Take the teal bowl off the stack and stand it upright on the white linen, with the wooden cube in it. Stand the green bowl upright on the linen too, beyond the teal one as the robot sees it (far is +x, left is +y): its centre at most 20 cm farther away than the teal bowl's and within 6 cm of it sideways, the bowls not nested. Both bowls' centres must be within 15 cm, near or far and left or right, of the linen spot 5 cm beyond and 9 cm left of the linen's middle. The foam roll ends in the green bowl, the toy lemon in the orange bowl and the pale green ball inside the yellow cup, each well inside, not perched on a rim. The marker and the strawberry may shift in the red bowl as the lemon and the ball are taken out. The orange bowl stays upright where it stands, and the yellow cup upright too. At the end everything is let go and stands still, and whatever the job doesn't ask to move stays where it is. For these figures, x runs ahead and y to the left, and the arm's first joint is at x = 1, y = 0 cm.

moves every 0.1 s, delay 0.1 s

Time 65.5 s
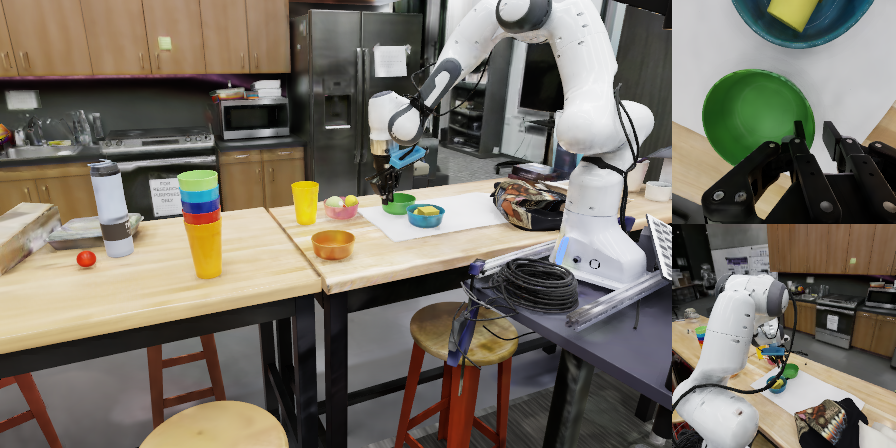C520 R538614602510599510431514429030e614479547

R527468482497515504508
R546470469496525505500
R561475458495531507500
R564481455495531507500
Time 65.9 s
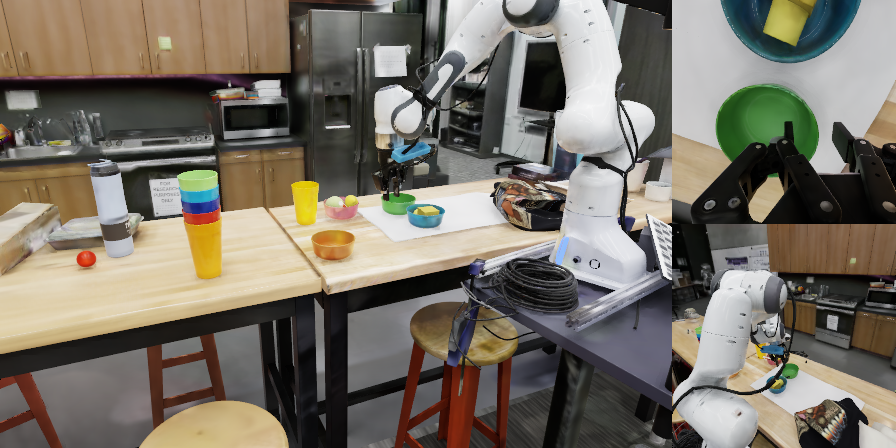C520 R543610600507600506420509441044e618475544

R562485456496528506500
R551487463497522505500
R539488470498517504500
R526489478499511502500
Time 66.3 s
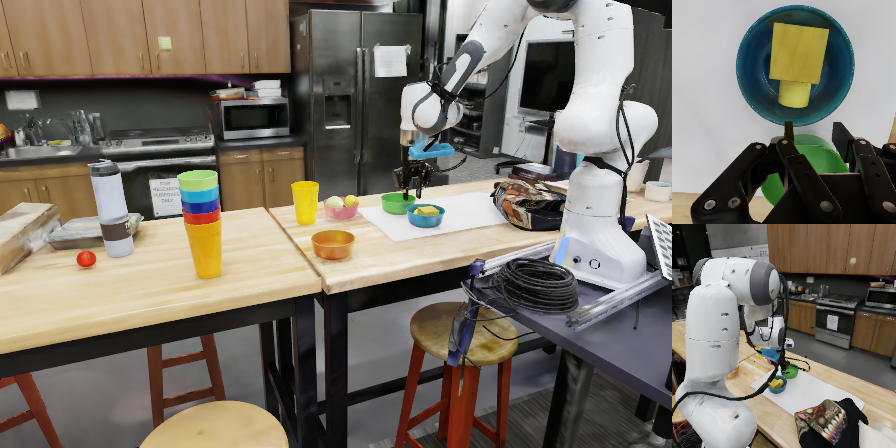C520 R558608591501600500407501464044e625467535

R516490485500507501500
R509491489500504501500
R506493491
R506493492
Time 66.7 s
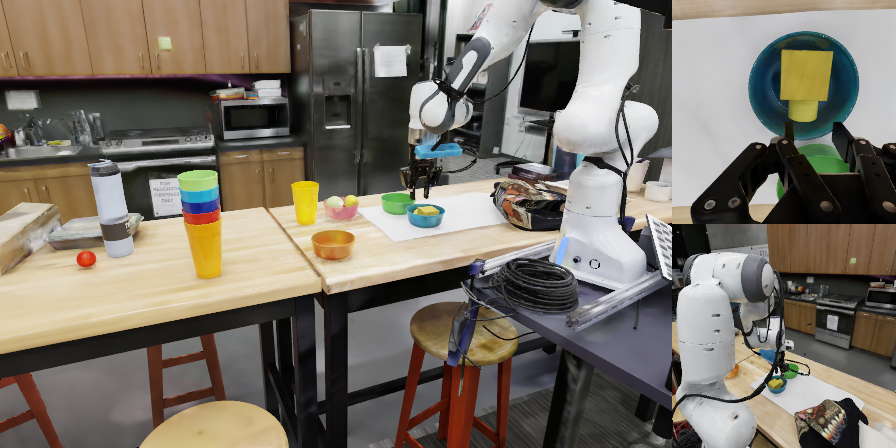C520 R561607588500600500405500470044e628465531

R506494492
R506494494
R504495496
R503497498
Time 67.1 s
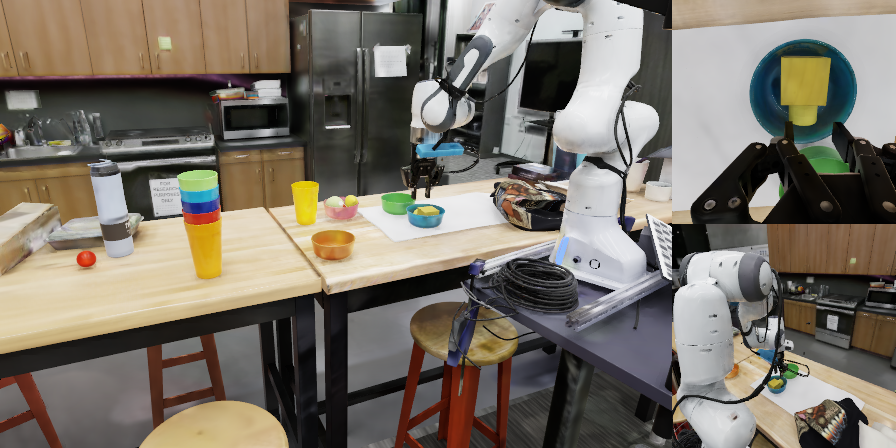C520 R562606587500600500404500472044e629464529

R501499499
hold
hold
hold
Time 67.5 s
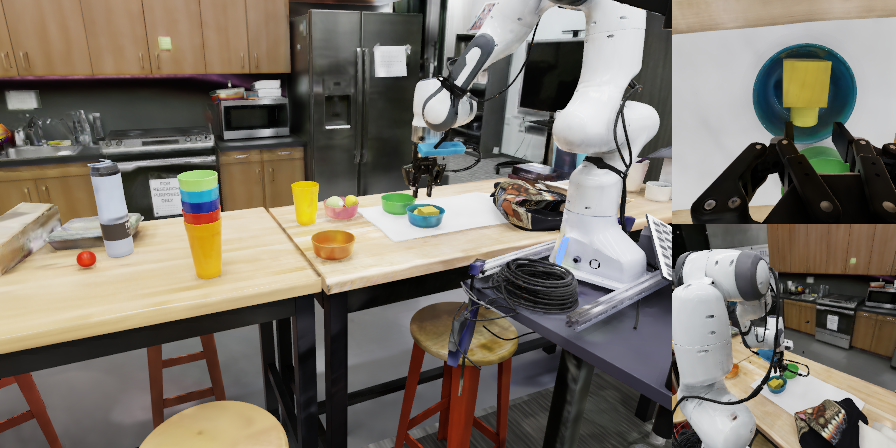C520 R563605586500600500404500472044e629463527

hold
hold
hold
hold
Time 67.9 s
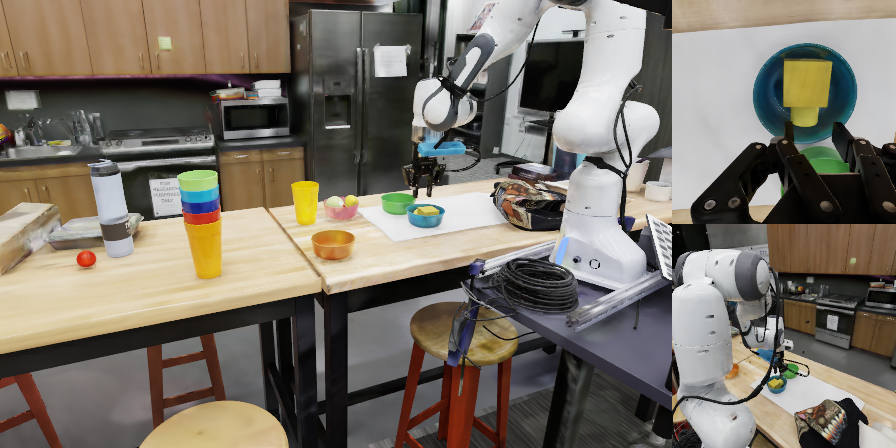C520 R563605586500600500404500471044e629464528

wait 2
R499510501
R499520502
R499530503
R498536506
R498536506
R496533506
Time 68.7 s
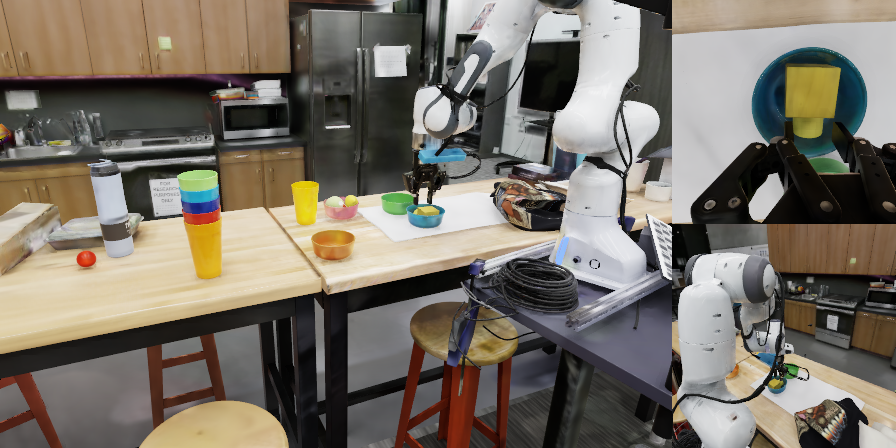C520 R564612586500600498405499470044e628466532

R494527505
R493522505
R492514505
R493509505
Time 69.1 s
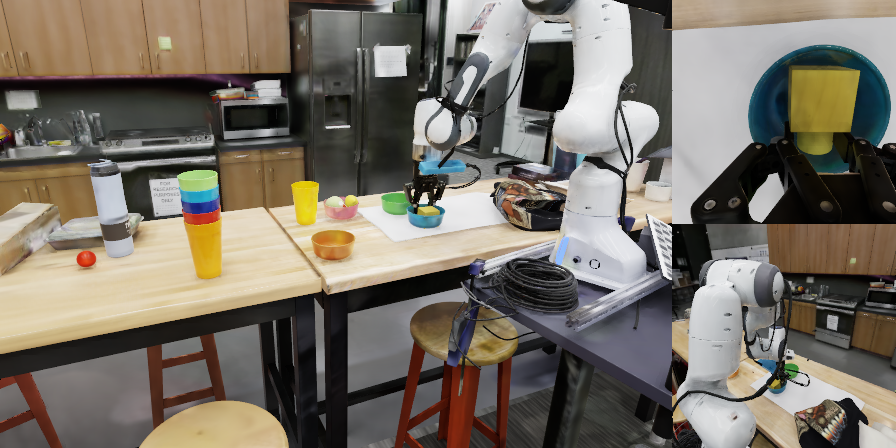C520 R564619586500600498405499470044e625469538

R494504505
R494502505
R495502505
R495502505
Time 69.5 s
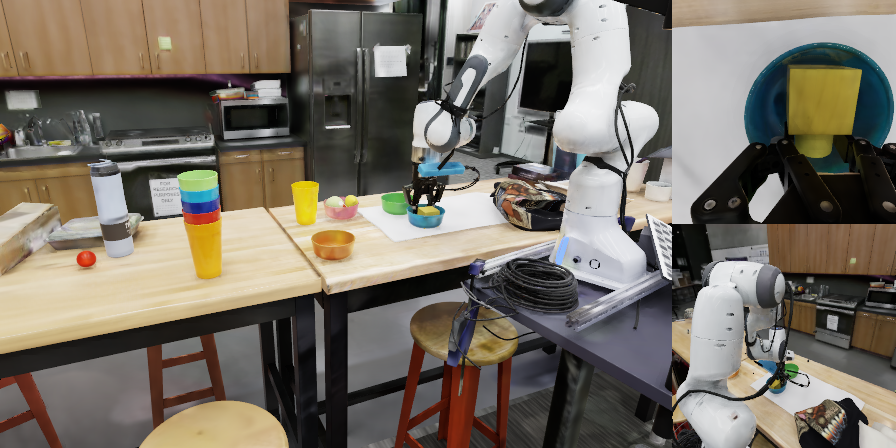C520 R564621586500600498404499470044e624470540

R496502503
R497502502
R498502501
hold
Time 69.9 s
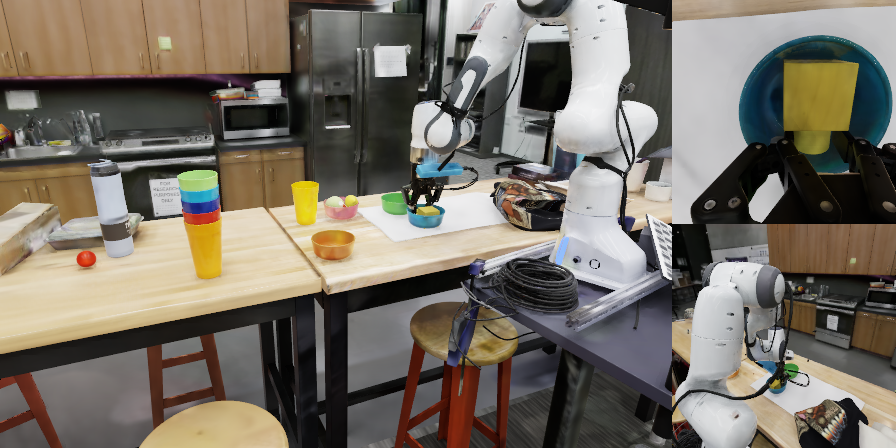C520 R563621587500600500404500471044e624470540

hold
hold
hold
hold
R501499500500499500460
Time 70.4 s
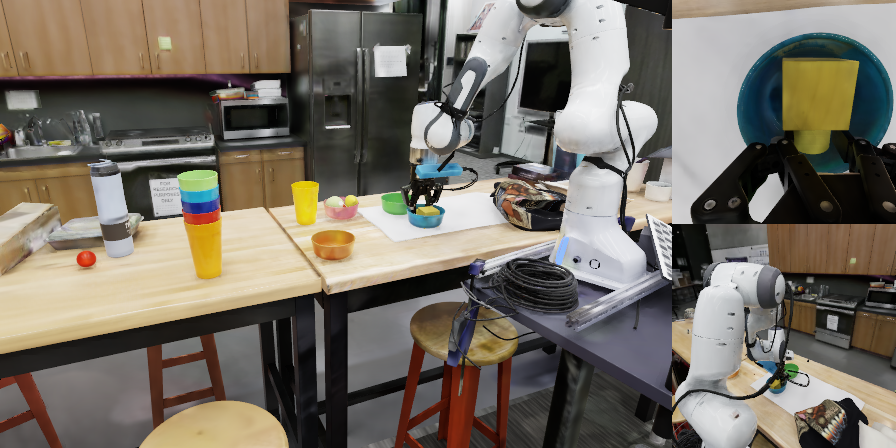C520 R563621587500600500404500471044e623470540

R501499500500499500460
R501499500500499500460
R501499500500499500466
R501499500500499500466
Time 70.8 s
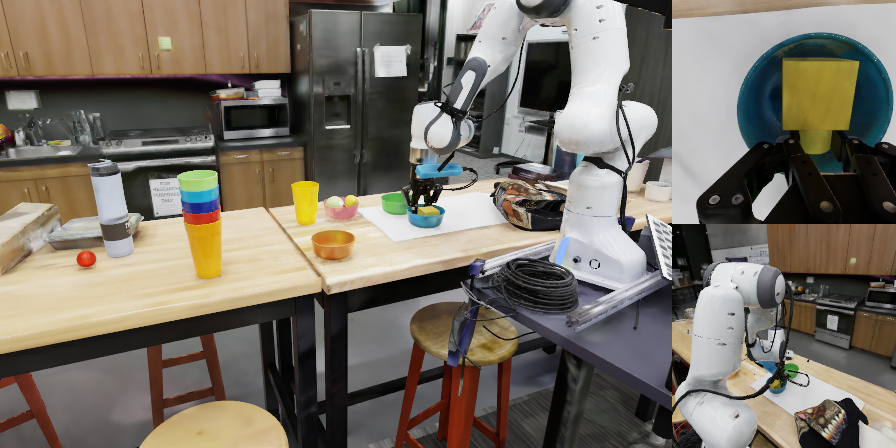C520 R563621587500600500404500471034e623470540

R501499500500499500466
R501489500
R501478500
R499460503
R498445506499498499490
R489449523499488499490
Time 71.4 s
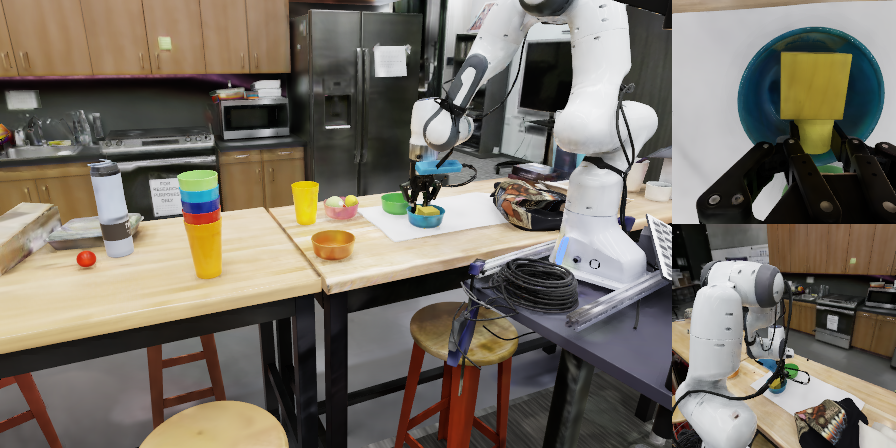C520 R561617588499600501405499470034e624469538

R480459539499478499490
R474475547498474499490
R472490549497474499490
R473500543496478499490
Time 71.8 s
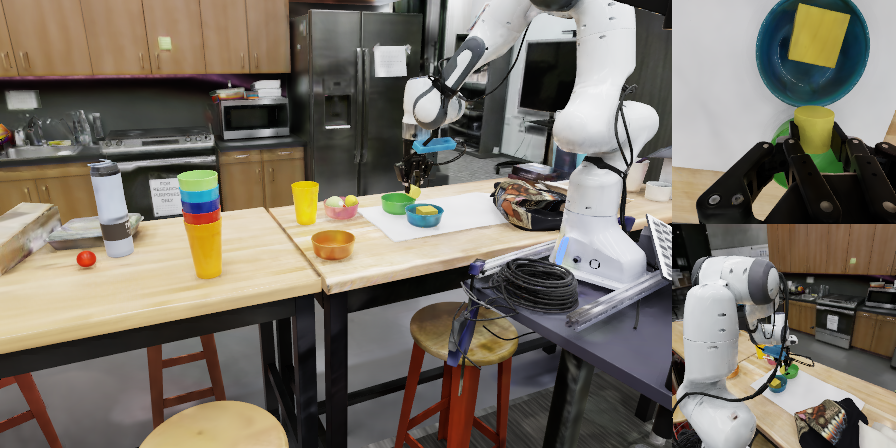C520 R556603599500600503412501452034e626467536

R475506538496480499490
R480507529496485499490
R484505522497488499490
R489503513497492499490
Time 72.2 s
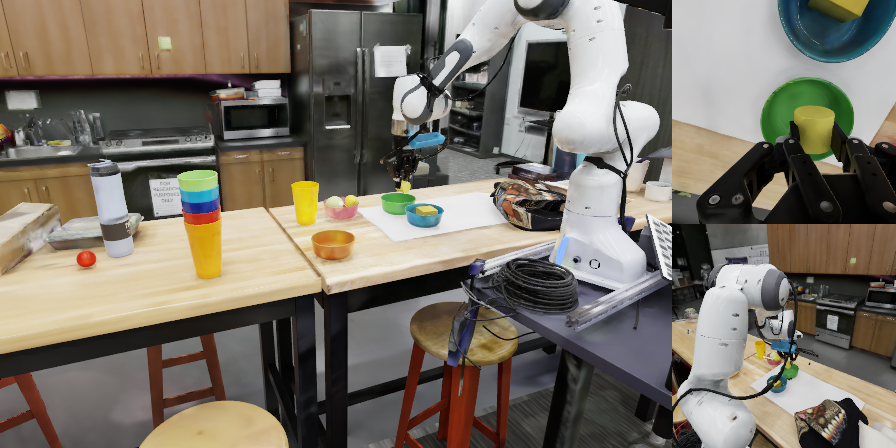C520 R550604610500600502423501436034e624472543

R493501506498495499490
R496500502498497499490
R498500499
R498500498
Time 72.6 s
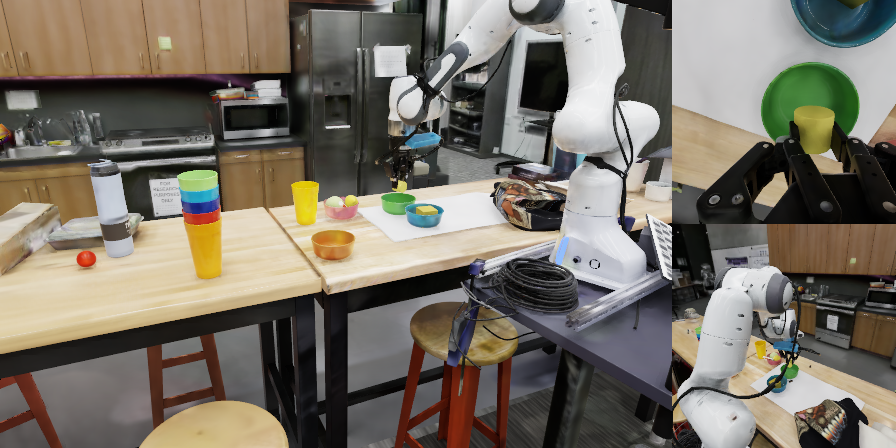C520 R548604613500600502426501433034e622474546

R499500498
hold
hold
hold
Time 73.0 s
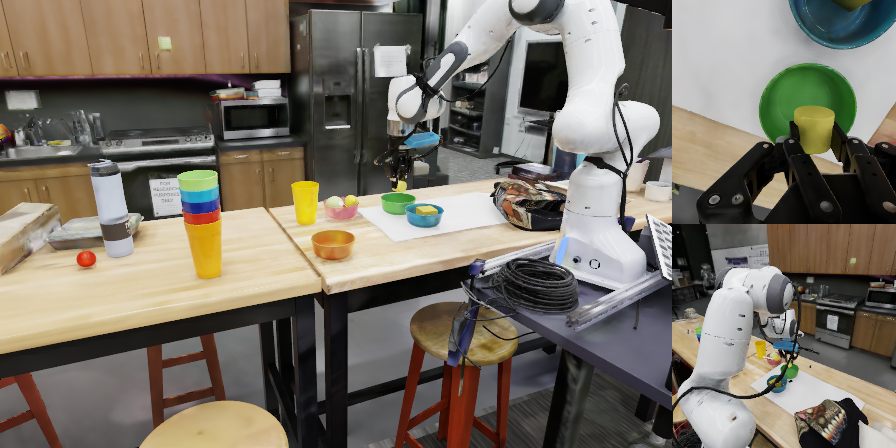C520 R548604613500600500427501432034e622475547

hold
hold
hold
hold
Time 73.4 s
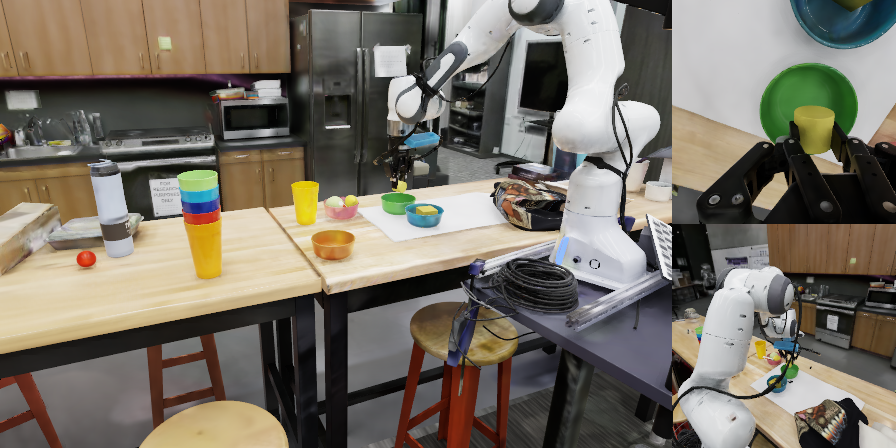C520 R548604613501600500427500432034e622475548

hold
R500509500
R499518500
R499529500
R498536501
R497535503
R497532504502502501490
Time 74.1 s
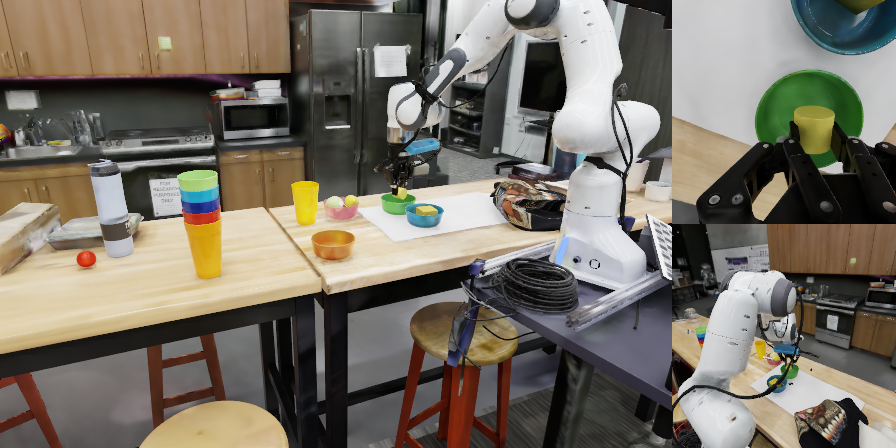C520 R548611612501600498428500431034e621478550

R496525505502503501490
R495520505502503501490
R495512504503503501490
R495506504503502501490
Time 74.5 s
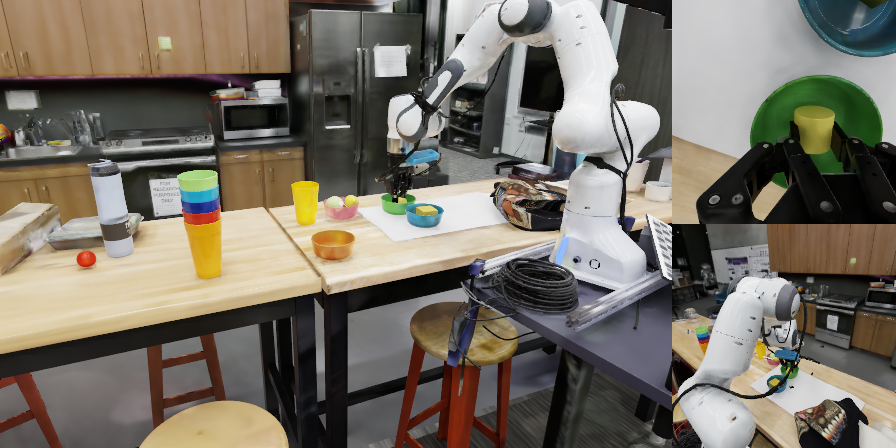C520 R549619612501600497428499431034e620481554

R496503504503502501490
R497501504503502501490
R497501504503502501490
R498501503503502501490
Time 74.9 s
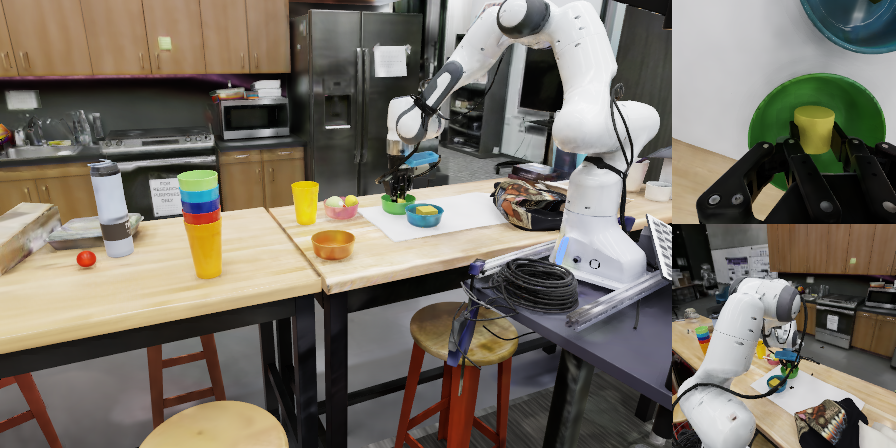C520 R548620612500600498428499431034e619482555

R498501502
hold
hold
R502501499
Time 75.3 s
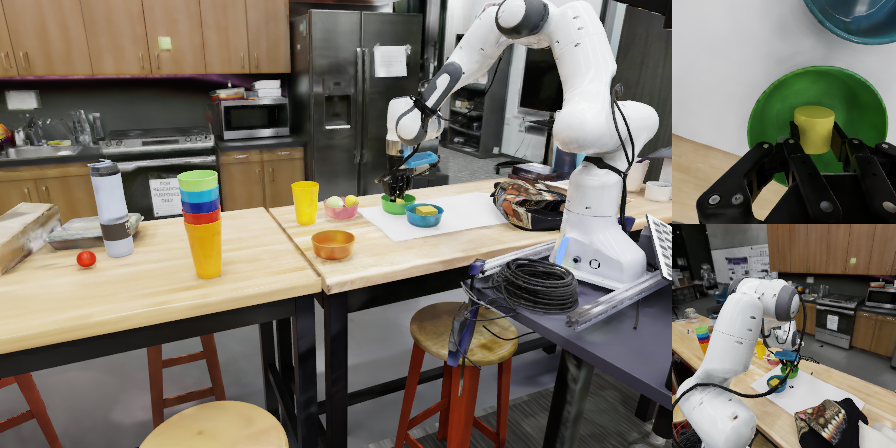C520 R547620613500600500427500432034e618482554

R502500499
R502500498
R502500498
R501500498
R501499499
hold
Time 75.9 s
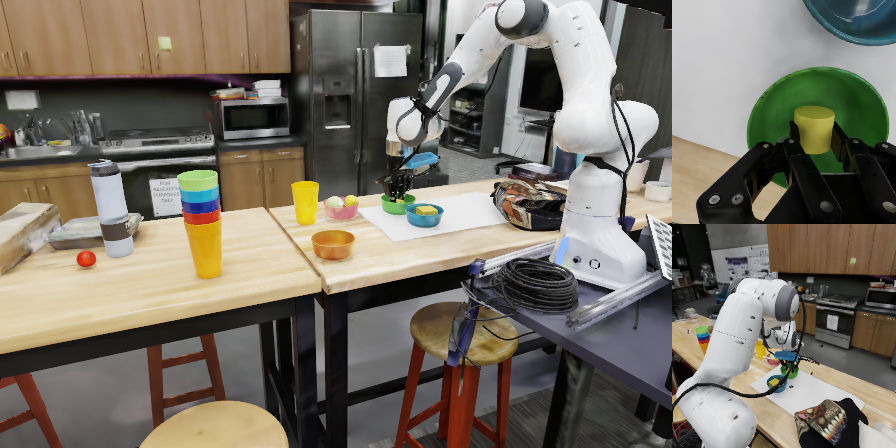C520 R547620613500600500427500432034e618482554

hold
R501499499500500499534
R501498499500500499534
R501498499500500500534
R501498499500500500525
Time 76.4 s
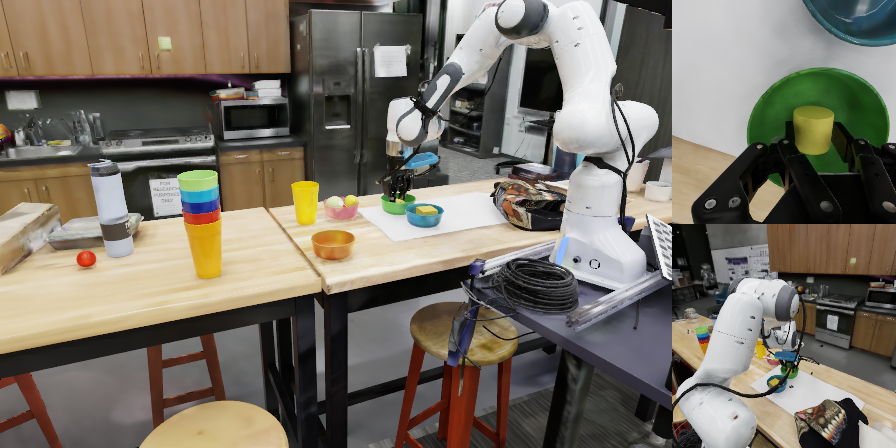C520 R547620613500600500427500432047e618482554

R501486499500500500515
R501474500500500500506
R487459498499496500500
R475449495499492499500
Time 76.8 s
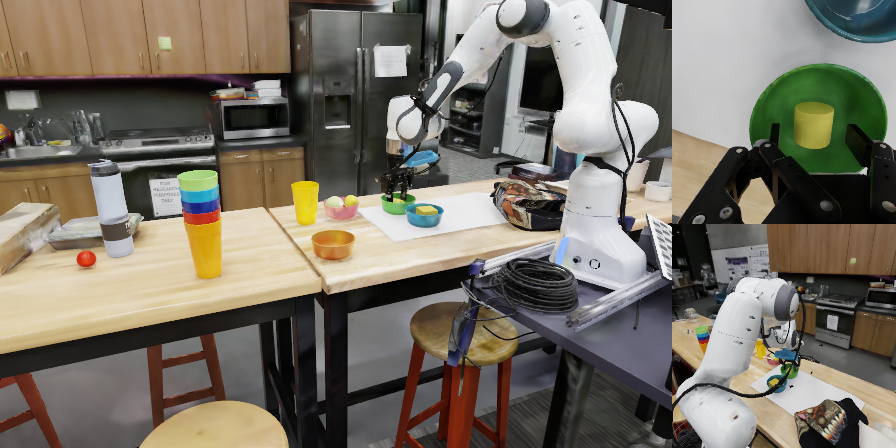C520 R547618614500600501427501432068e618481553

R450456493498485499500
R430467493497480500500
R416480493497476500500
R409491495496474500500
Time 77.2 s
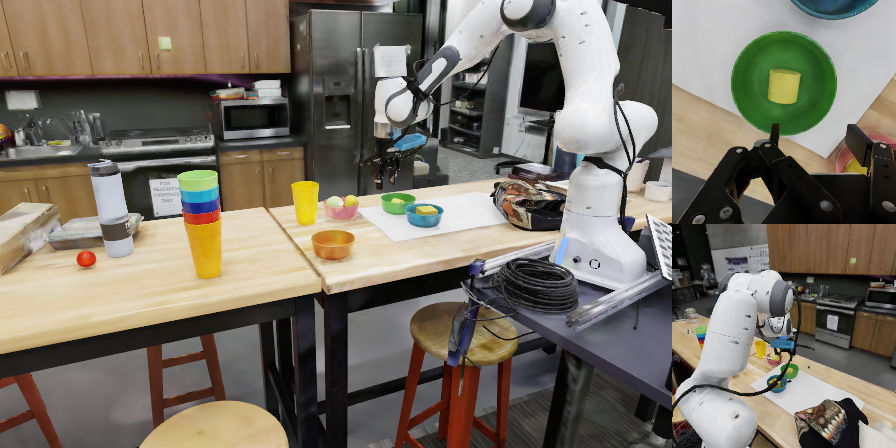C520 R537605612500600503434502425068e618478549

R413499500496475500500
R418503504496477499500
R430505508497480499500
R439505509497483500500
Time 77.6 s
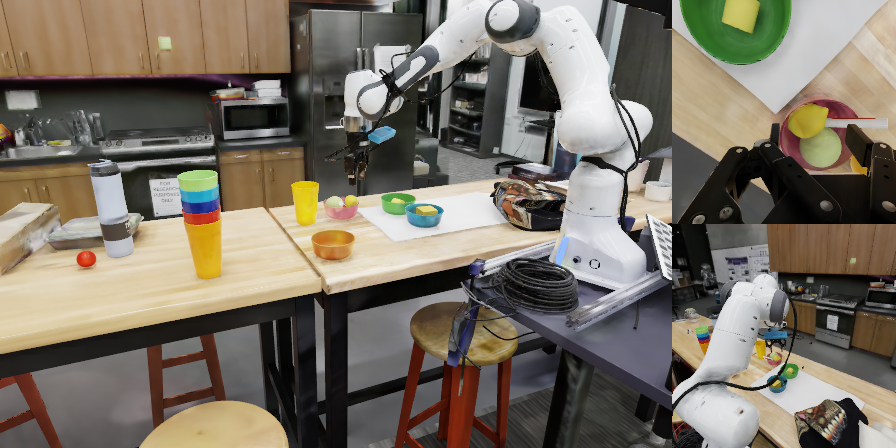C520 R511600607500600502456502410068e607487551

R453505509497487500500
R464504508497490500500
R477504508497493500500
R485504507497495500500
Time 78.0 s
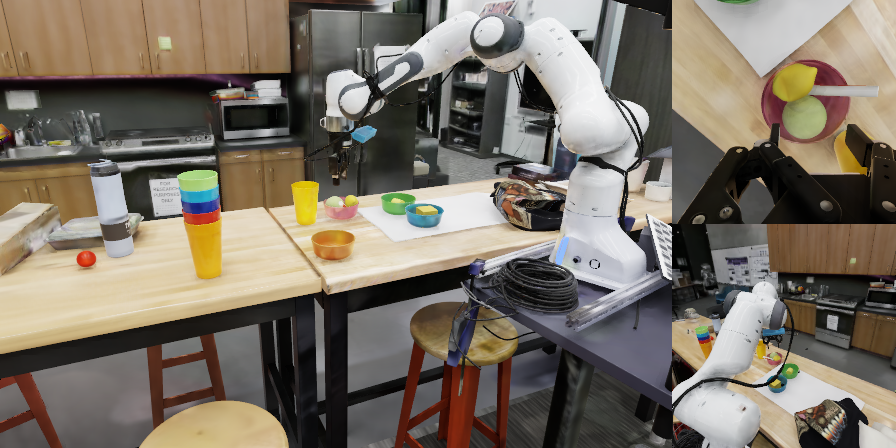C520 R498600608500600502467502406068e600496553

R491504506497497500500
R494504505498497500500
R494503503498497500500
R495503502498497500500
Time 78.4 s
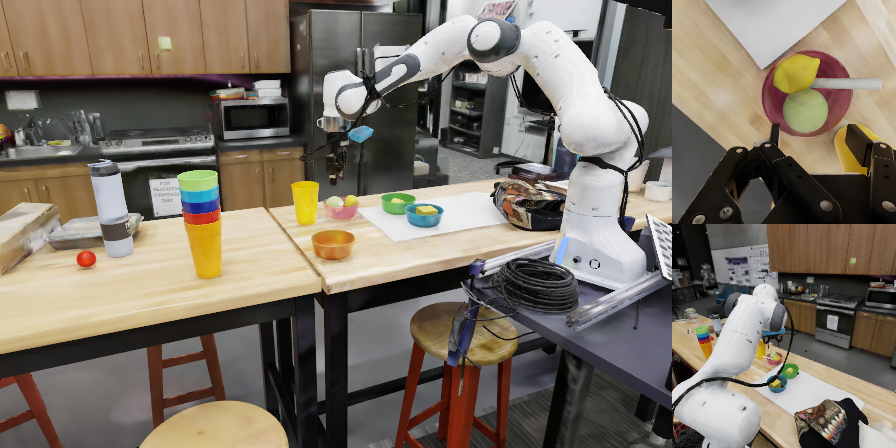C520 R497600609500600502468501405068e598498554

R495502502
R496501503
R497500502
R498499501
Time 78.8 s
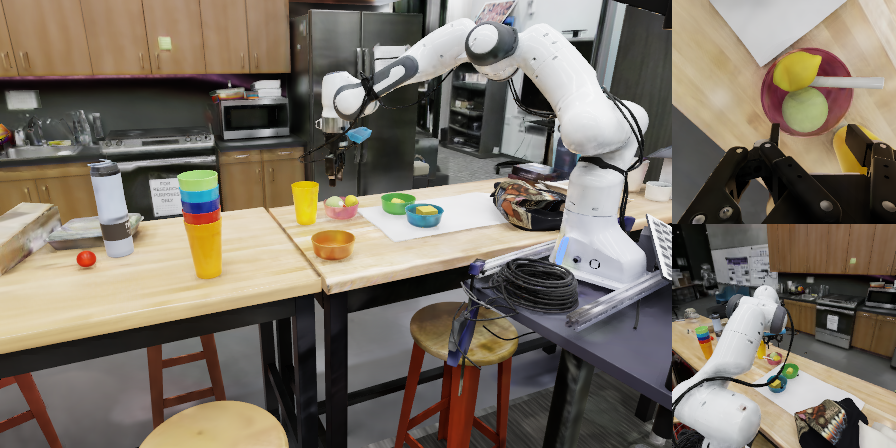C520 R496601609500600500470500404068e597500555

hold
hold
hold
hold
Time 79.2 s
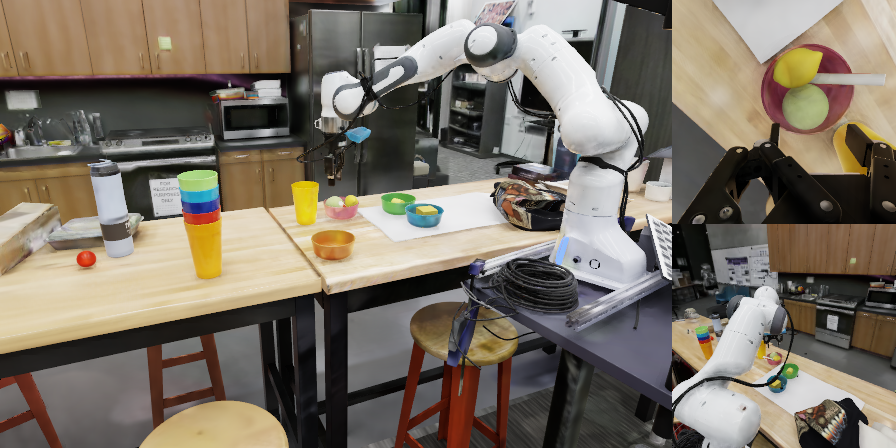C520 R495601609500600500471500404068e597501555

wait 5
R502510499
R502520498
R502533497
R501542498
R500541501
R499537503
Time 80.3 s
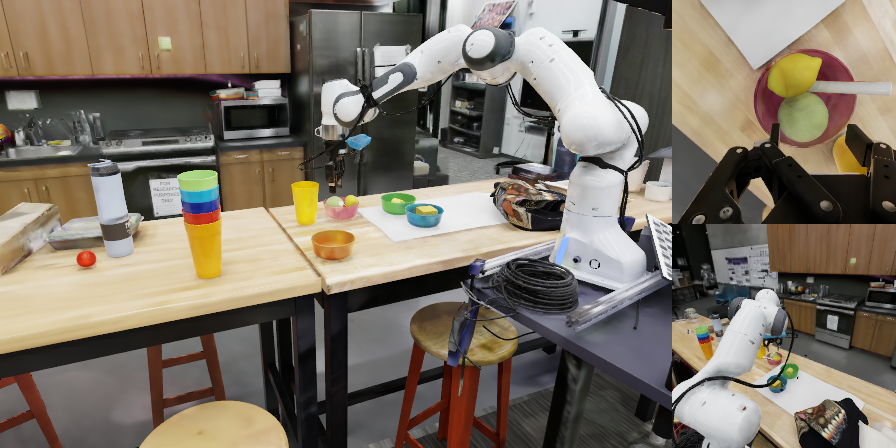C520 R496608608501600498471498404068e596503556

R498528504
R498522504
R497514504503501501500
R497508504503501501500
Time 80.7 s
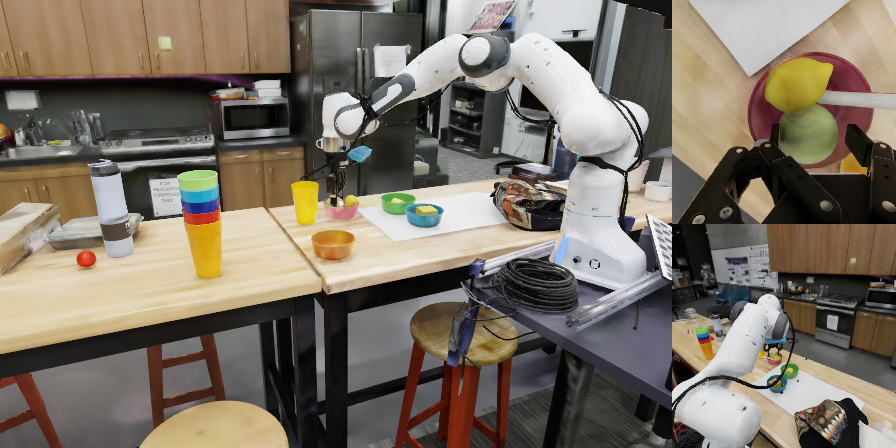C520 R496617608501600497471497404068e595507558

R496504504503501500500
R496503504503501500500
R496503504503501500500
R497503504503501500505
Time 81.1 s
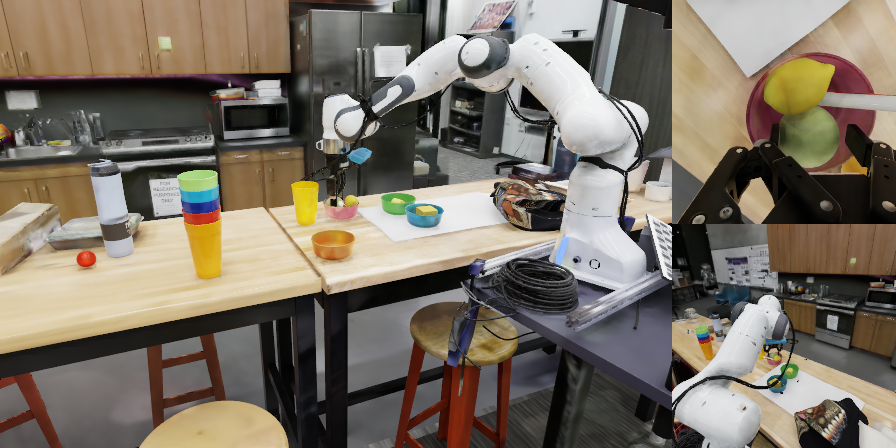C520 R497618608501600497471498404068e595508558

R496502504503501501500
R497501503
R498501502
hold
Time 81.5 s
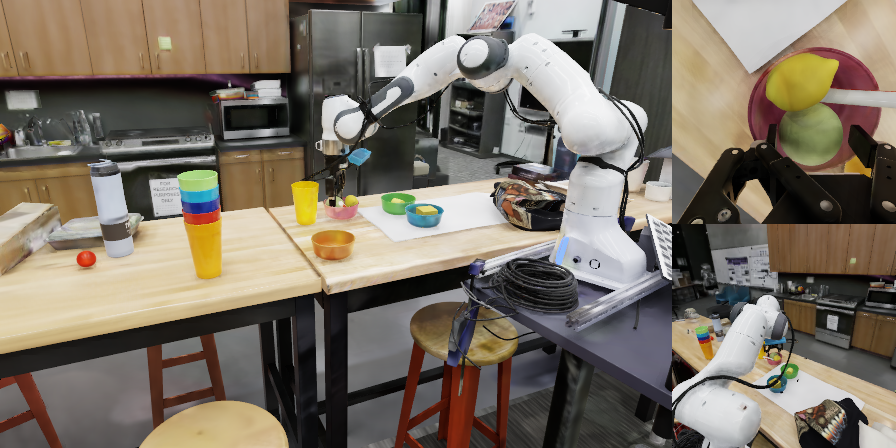C520 R496618608500600500471500404073e594508557

hold
hold
hold
R500500499499500500460
R500500499499500500460
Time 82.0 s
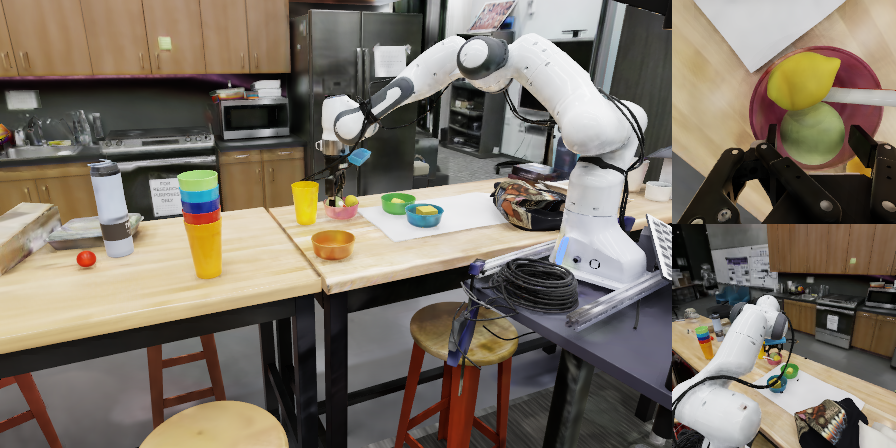C520 R496618609500600500470500404071e594508557

R500500499499500500460
R500500499499500500460
R500500499499500500460
R500500499500500500460
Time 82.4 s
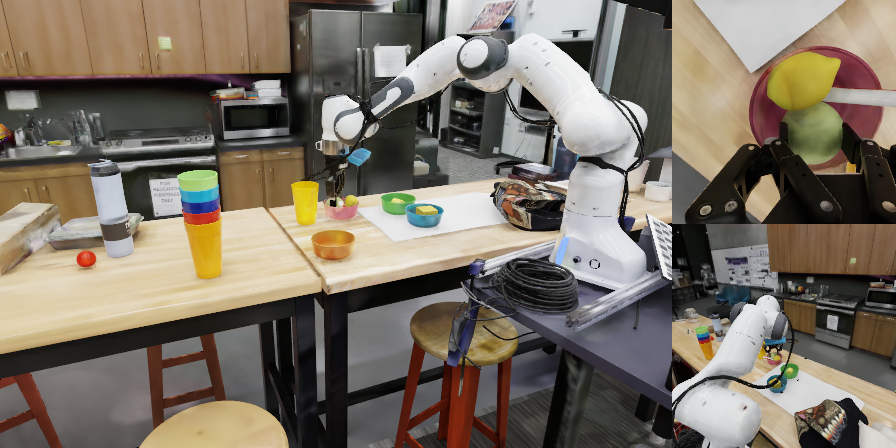C520 R496618609500600500470500404053e594508557

R500489500500500500460
R499478500
R498456499
R499437498
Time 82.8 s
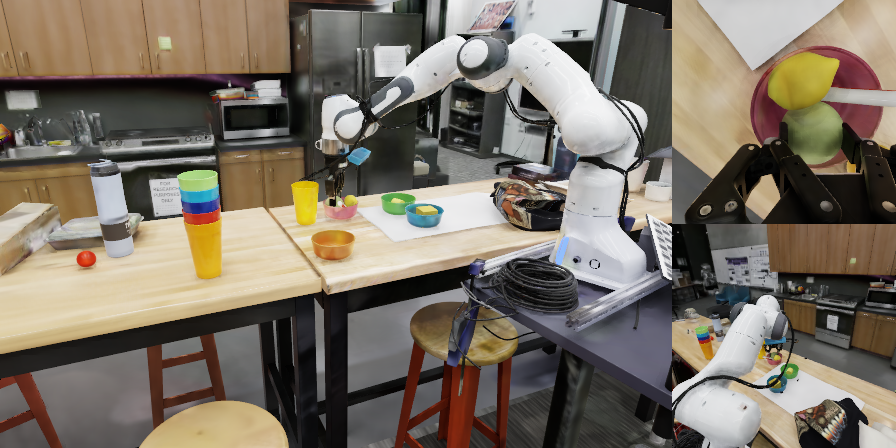C520 R495617609499600501470500405053e594507557

R500419496
R501409494
R490416483498503499490
R479428472497505499490
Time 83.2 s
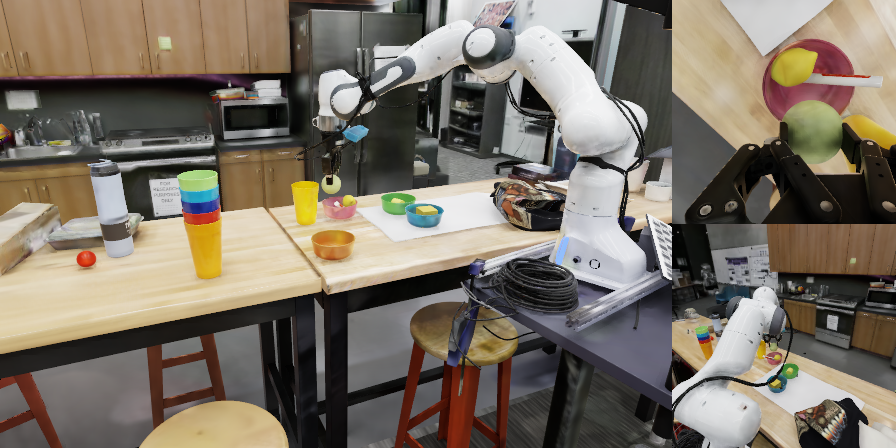C520 R492596610499600502469502405053e595501554

R465456461497508499490
R456480455498510499490
R456499458498510499490
R460510466498510499490
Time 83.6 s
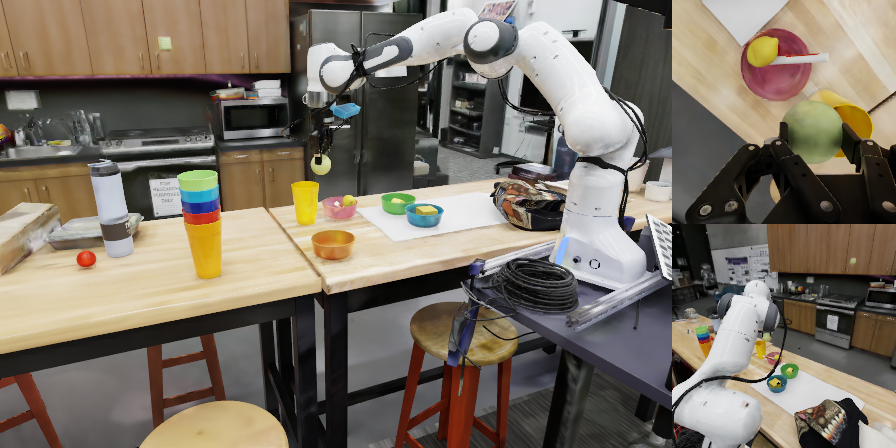C520 R483581600499600501462501407053e592500549

R469512478498508499490
R477509487498506499490
R486504496498504500490
R493499500
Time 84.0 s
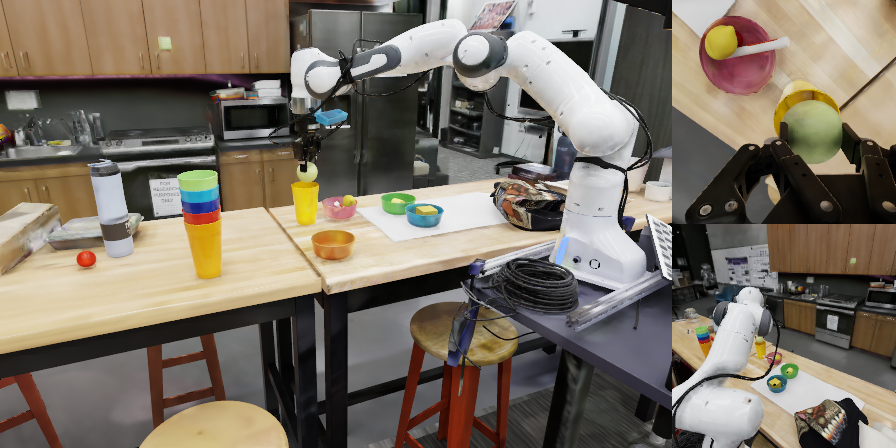C520 R474585592500600501456501410053e585507545

R497497501
R500495500
R500495499
R501496498
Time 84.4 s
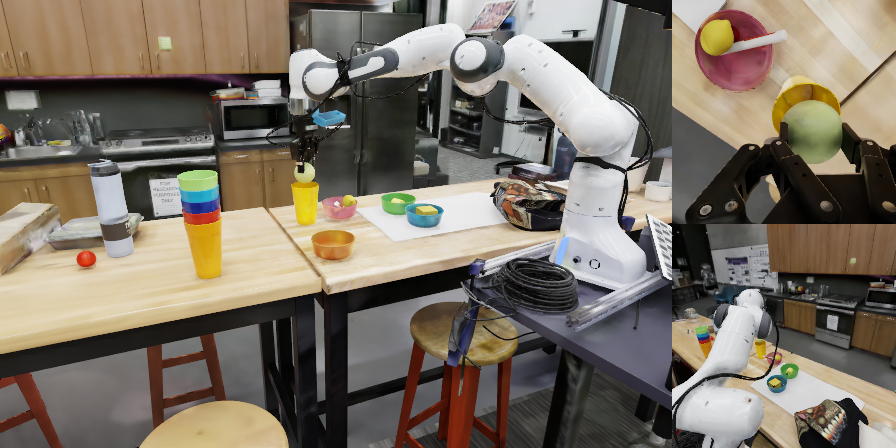C520 R473585592499600501454500411053e584509545

R500497497
R500499497
hold
hold
